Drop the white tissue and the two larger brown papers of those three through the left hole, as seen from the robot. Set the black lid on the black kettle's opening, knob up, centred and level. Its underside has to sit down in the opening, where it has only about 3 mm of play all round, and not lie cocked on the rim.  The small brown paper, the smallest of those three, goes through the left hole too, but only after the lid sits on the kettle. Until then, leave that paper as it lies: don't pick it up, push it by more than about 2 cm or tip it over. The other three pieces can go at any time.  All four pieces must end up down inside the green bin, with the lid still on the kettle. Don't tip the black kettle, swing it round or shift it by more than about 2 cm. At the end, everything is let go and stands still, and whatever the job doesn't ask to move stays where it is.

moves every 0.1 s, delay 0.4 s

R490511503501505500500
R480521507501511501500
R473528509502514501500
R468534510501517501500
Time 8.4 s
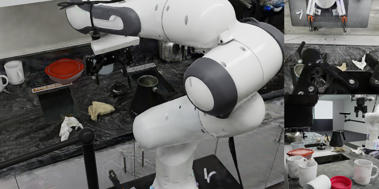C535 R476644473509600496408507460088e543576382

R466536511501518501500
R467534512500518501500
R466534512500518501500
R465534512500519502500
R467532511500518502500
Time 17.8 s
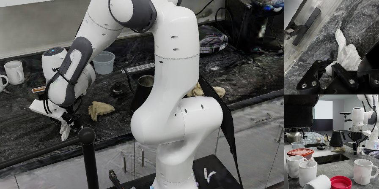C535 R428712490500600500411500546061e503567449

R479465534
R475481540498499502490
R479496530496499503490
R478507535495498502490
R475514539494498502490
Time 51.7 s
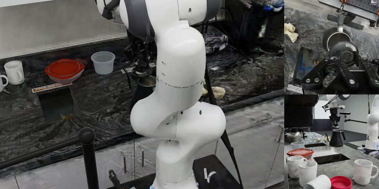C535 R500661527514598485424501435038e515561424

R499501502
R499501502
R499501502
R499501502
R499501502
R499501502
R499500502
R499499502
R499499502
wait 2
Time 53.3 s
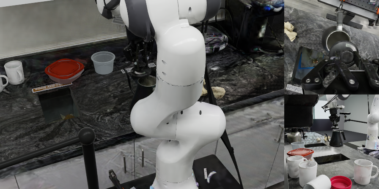C535 R499662528513598485424500435038e515561425

R519507488
R521511486
R519511486
R514510488
R510509490
R508508492
R507507493503500499490
R506507493
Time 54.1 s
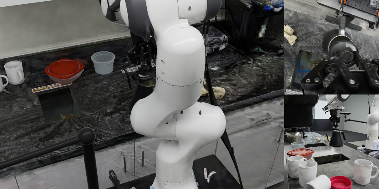C535 R503665526512598482424498436038e515561425

R506507494
R506508494
R506509494
R506509494
R506509494
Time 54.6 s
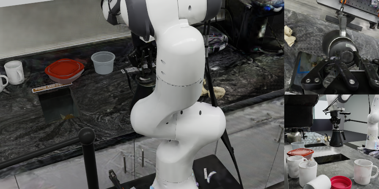C535 R504667525512598482424498436038e515561425

R506509494
R506509494
R506509494
R506509494
R506509494
R506509494
R507505493
R507500492
R508499491
R509497490
R509498490
R509498489
R509500490
R508501490
R507502491
R507504492
R507504492
R507504492
R507504492
R507504492
R507504492
R506504492
R506504492
R505503492
R504503492
R503503493
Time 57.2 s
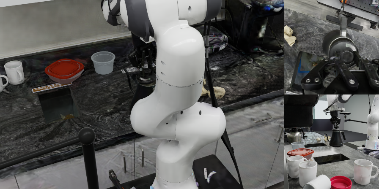C535 R504667525512598484423499436038e515561424

R502502495
R500500498
R499496502
R499495502
R500495502
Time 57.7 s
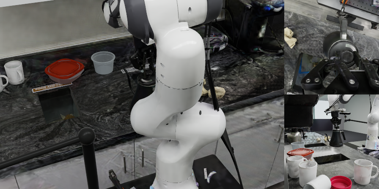C535 R506669523513598484423500436038e515561423

R500495502
R501496502
R501497502
R501498501
hold
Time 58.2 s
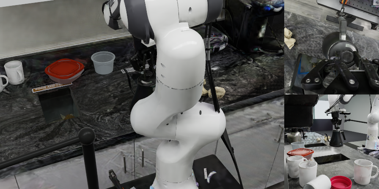C535 R506669523513598484423500436038e515561422

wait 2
R500501501
R500503501
R500504501
R500505501
R500505501
R500505501
R500505501
R500505501
R500505501
R499505501
R499505501
R499505501
R499504502
R499502502
R499500502
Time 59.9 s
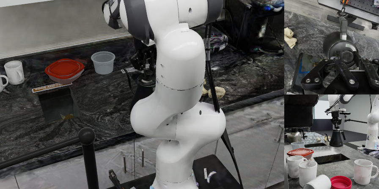C535 R506669523513598485424500435038e515561422

R499500502
hold
hold
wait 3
R499499500500500500540
R499499500500500500540
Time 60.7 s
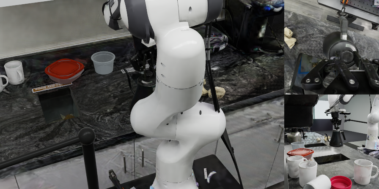C535 R506670523513598485424500435038e515561423

R499497500500500500540
R499496500500500500540
R508478504500499501527
R516460509500497501514
R530464514500492503500
R541474516499487504500
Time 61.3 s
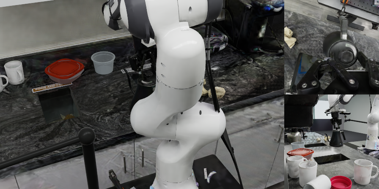C535 R506670524513598485424500435067e515561423

R547488516499484505500
R548502515499483505500
R545511518500482505500
R543517520500481505500
R541523520500481505500
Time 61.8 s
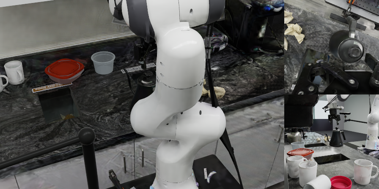C535 R512662529512599488428500430088e517561423

R540526519500481505500
R539527518501481505500
R539527518501481505500
R539527517501481505500
R540527517501481504500
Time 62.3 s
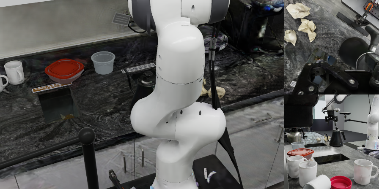C535 R528666536509599491445497417088e520561429

R540527518502481504500
R539526519502481504500
R537524519502482504500
R528517514501487504500
R524513513501489504500
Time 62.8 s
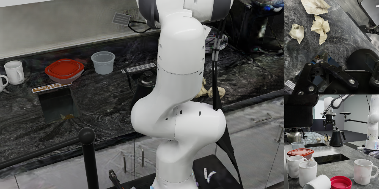C535 R541678543505600495465497406088e524562439

R520510512501490504500
R517508511502491504500
R516507509502492504500
R513506508502494504500
R511505506501495504500
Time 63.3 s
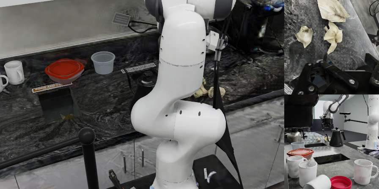C535 R552687549504600497483498402088e528564448

R509503506501496505500
R509502506502496505500
R509502506502496505500
R510502505502496504500
R507501503501497504500
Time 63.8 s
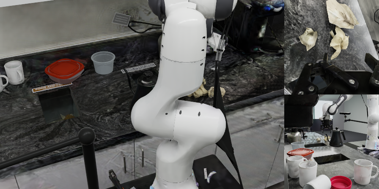C535 R557691551504600498491498400088e530566452

R505499503501498504500
R503498502501499504500
R502497502501499504500
R502496501501500504500
R502496501501500504500
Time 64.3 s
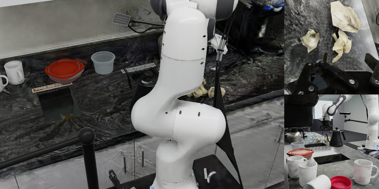C535 R560693553503600498495499400088e531567454

R503496500501500503500
R502497499
R500498498
R498499498
R498499498
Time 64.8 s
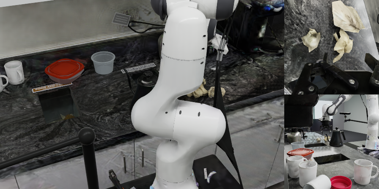C535 R560692554501600499496499400088e531567455

R498499498
R498499498
R498499498
R498499499
R498499499
R499499499
R499499500
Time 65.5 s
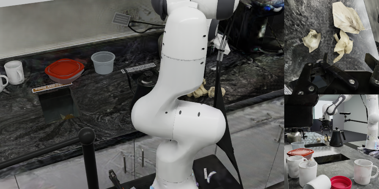C535 R561692554500600500496500400088e532567455

R499499500
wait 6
R500512499
R501524499
R501524500
R501533501
R502536503
R502537503
R502531503
R502527503
R502524503
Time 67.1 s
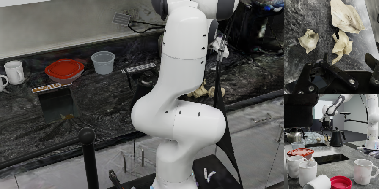C535 R560696553500600499496498400088e532568456

R502522503
R502521503
R501521502
R501521502
R501521502
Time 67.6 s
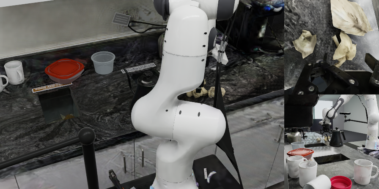C535 R560704553499600498496498400088e534570461

R501519502
R501516502
R501513502
R501511502
R501510502
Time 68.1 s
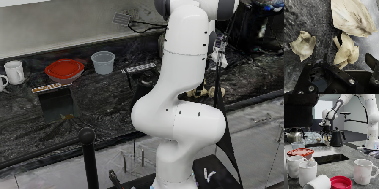C535 R560708553499600498496498400088e534571463

R501509501
R501507500
R501504500
hold
hold
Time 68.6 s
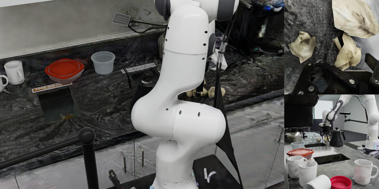C535 R560710553500600499496499400088e535572464

R500498500
R500498500
R500498500
R500498500
R500498500
R500498500
R500498500
R500498500
R500498500
R500498500
R501498500
R501498500
R500498500
R500498500
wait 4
R500500499500500500460
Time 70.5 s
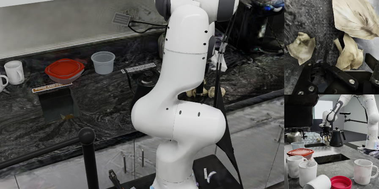C535 R561712554500600500496500400088e535573466

R500500499500500500460
R500500499500500500460
R500500499500500500460
R500500498500500500460
R499501498499500500460
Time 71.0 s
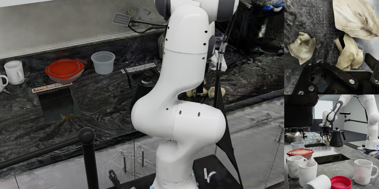C535 R561711554500600500496500400078e535572465

R499501498499500500460
R499501498
R499501498
hold
hold
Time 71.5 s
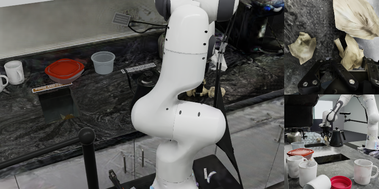C535 R561711554500600500496500400055e535572465

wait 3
R485483501
R469466502
R454450502
R446440502
R445436499
R448438495502501499490
R450441493
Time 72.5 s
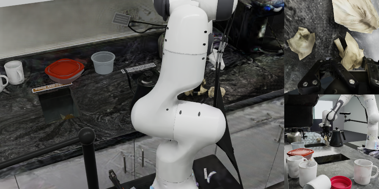C535 R556708554500600498496498400055e533571463

R451444492501502499490
R450446491501503499490
R448447492501503500490
R451455494
R454463495501502500490
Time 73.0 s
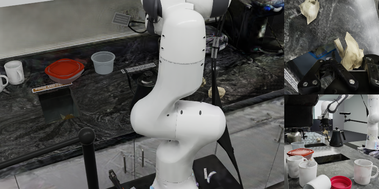C535 R535685554500600499495499400055e526565449

R456470497
R468480500
R467485499500502502490
R463488497500503502490
R456487495500503502490
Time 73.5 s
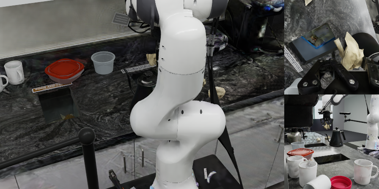C535 R516669549501600499493499400055e521562437

R463489497501503502490
R461490495501502502490
R459492494501503502490
R454494491501503503490
R463495493501502503490
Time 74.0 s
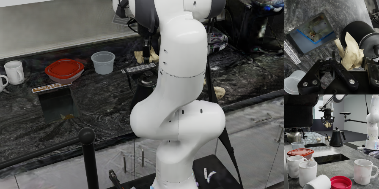C535 R504665547502600499491499400055e519561434

R462499492500502502490
R461503491500503502490
R455506490500503502490
R463506493500502503490
R463512494501502503490
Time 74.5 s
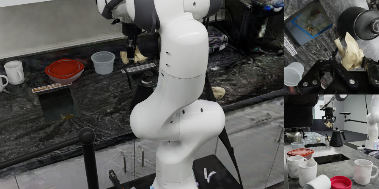C535 R490663543502600499488500401055e518561433

R462517496501503503490
R457523496501503503490
R463521499501503503490
R462525501501502503490
R463529503501502503490
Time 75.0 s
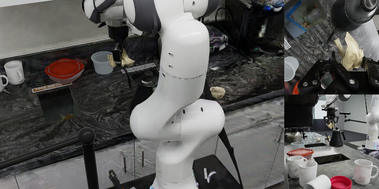C535 R477665538503600499486499401055e516561432

R460534502501503503490
R467529504500502503490
R466531504
R466531505501502502490
R462535504
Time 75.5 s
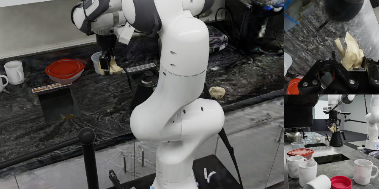C535 R466672534502600499483500401055e514562434

R468528505
R466530504502501501490
R464530505
R460533505502502501490
R466527506
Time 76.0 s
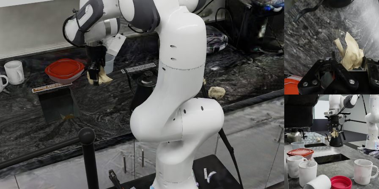C535 R455682531501600498480498402055e512563441

R461527507
R457526509501501501490
R451527509
R457523510
R454523511500501503490
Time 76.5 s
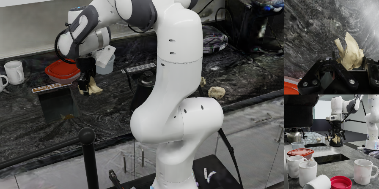C535 R445691527501600499478499402055e509566448

R452522512501502503490
R449521513501502502490
R455519512
R458517512
R464515513
